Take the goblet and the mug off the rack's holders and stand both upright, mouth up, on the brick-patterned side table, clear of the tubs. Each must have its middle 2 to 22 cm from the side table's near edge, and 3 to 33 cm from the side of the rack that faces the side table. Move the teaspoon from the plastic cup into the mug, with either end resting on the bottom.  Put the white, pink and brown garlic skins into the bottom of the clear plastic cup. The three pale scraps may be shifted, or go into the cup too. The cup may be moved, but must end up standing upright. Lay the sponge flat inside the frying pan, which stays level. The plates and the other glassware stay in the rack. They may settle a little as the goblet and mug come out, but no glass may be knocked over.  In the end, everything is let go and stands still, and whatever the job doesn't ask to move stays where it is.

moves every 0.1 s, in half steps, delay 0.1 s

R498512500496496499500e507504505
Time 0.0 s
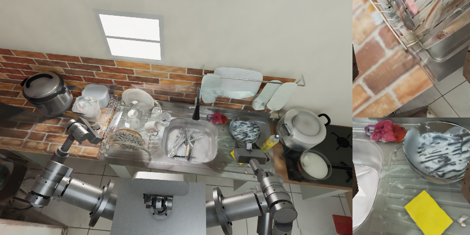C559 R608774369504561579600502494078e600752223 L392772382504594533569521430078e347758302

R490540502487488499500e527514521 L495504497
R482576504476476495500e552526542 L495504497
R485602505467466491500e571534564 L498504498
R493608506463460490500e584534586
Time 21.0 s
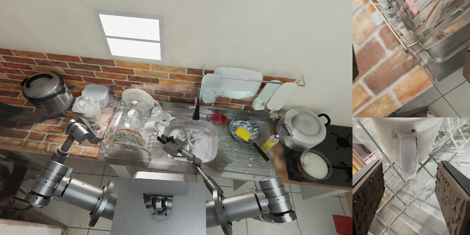C559 R481808396420511559553559561037e585772276 L392772382504594533569521431078e347758302

R491500506
R491500506
R491500506
R491500506502500502500
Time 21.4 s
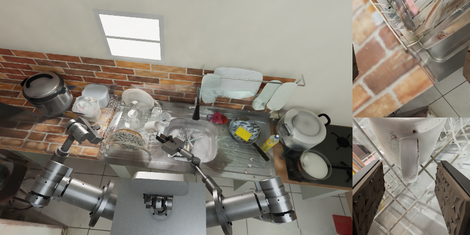C559 R479808398420511559553559561037e583772277 L392772382504594533569521431078e347758302

R493500504
R493500504
R493500506
R493498506
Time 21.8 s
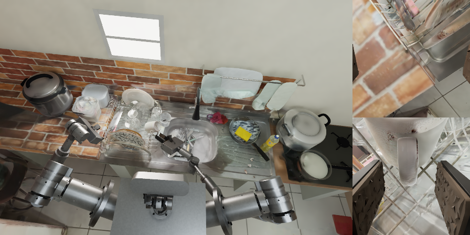C559 R478808399420510559553559561037e581771278 L392772382504594533569521431078e347758302

R495498503
R495500503
R493500504
R493500506e505500513
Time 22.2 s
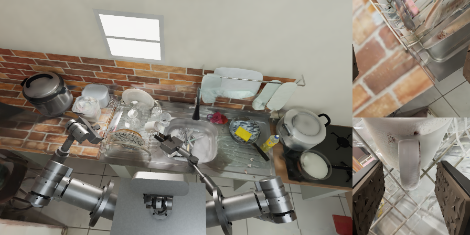C559 R476808400420510559553559561037e580771279 L392772382504594533569521431078e347758302

R493500506e505500513
R493500504
R497500503
hold
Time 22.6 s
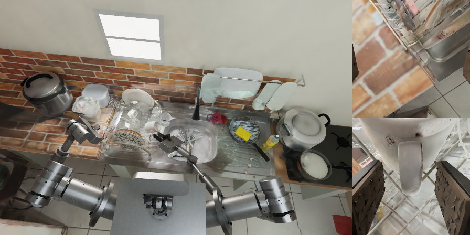C559 R475808401420510559552559561037e580771281 L392772382504594533569521431078e347758302

hold
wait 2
R500500500500500500463
R500500500500500500463
R500500500500500500484
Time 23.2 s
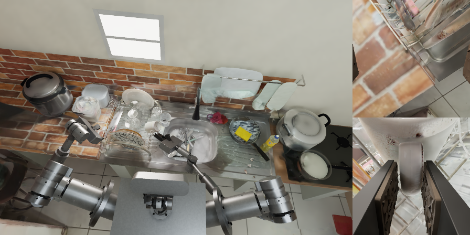C559 R475808401420510559552559561013e580771281 L392772382504594533569521431078e347758302

R500500500500500500488
R500500500500500500488
R500500500500500500488
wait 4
R508490498 L500490500500500500468
R516480497 L500482500500500500468
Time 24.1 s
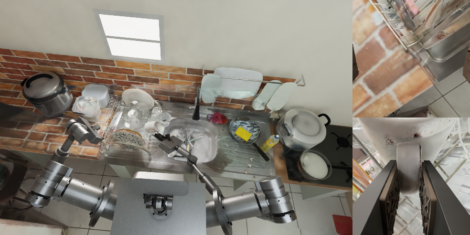C559 R475807401420510559552560561013e582772281 L392772382503595532569521430060e347758303

R525466494 L500472500500500500486
R533456493 L500464500
R535456492 L505462503
R538458494 L507462505502502498500
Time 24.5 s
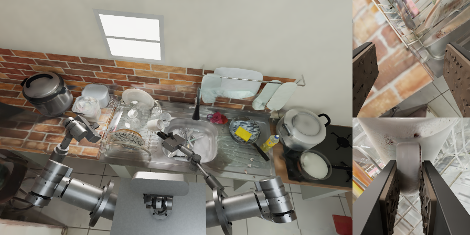C559 R482798400420510560553560561014e592772280 L392766382504595532569521431047e348757309

R538456494 L516460507503508495500
R536454494 L524460509505510493500
R529456494498498502490 L529464510506510490500
R525458492495498505490 L531466512506512490500
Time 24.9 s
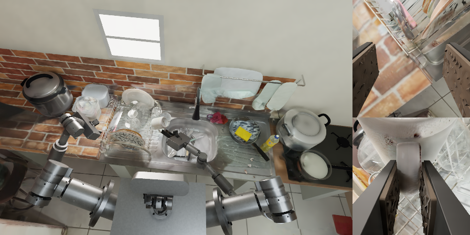C559 R488790399420510559552561560014e603772281 L396758383509594534566520428047e350756316

R510460492486496511490 L533470511504512491500
R496462491479492517490 L535472511504512491500
R490464492476490520490 L536474513506514490500
R490464492474492520490 L536474513506514489500
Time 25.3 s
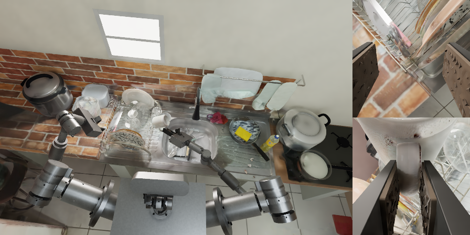C559 R489780396416508554540576551014e615769289 L404751386520591536559518421047e353756322

R488462492474492520490 L538474512506514489500
R488462492474492522490 L539472512506514490500
R488464492474492522490 L539472512506514489500
R488464492474492522490 L538474512506514489500
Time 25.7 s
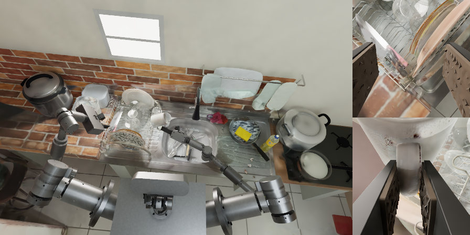C559 R487774395413505549526589537014e619768295 L411746388530588537553517417047e356756326

R488462492474492522490 L538474512506514489500
R486462491472492522490 L538474512506514489500
R486462493472492522490 L538474512506514490500
R488464492474492522490 L538474512506514490500
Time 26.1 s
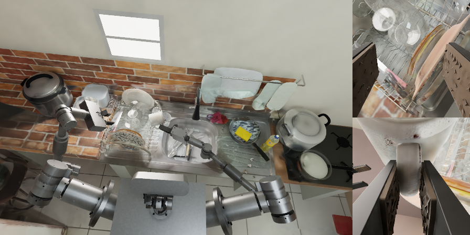C559 R484766393410499543507598517014e619767298 L419741390541583537545517412047e359756329

R488464490474492522490 L538474512506514489500
R488462490472492522490 L538474512506514489500
R488462492472492522490 L538474512506514489500
R488462492474492522490 L537474510506514489500
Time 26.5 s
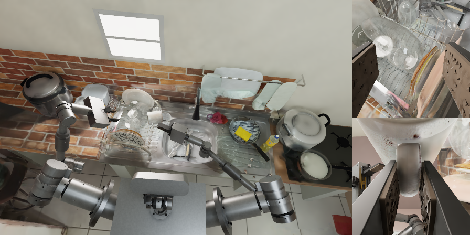C559 R481758391408492539490599496014e618767300 L427735393552578535537517409047e363756333

R486462491474492522490 L539472510504514489500
R486462491472492522490 L539472512504514489500
R488462492472492522490 L538472512506514489500
R488462492474492522490 L537474510506512489500
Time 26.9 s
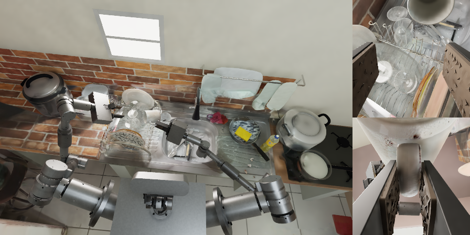C559 R479750390408484536474593474014e616767301 L435729395561572532528518406047e367755337

R488462490474492522490 L537474510506512490500
R488462490472492522490 L538474512506514490500
R488462492472492522490e463512480 L538474512506514489500
R488462490472492522490e457514473 L537474510506514489500
